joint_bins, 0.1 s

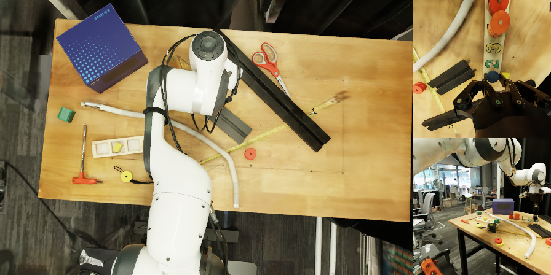R joints -2 57 -1 -58 0 116 63, 782 -28 43, 0 0 -100, 91 42 0, 35. Camera 547 -51 1023, 6 1 -100, 12 -99 0

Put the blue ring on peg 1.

128 129 128 128 128 129 128 2
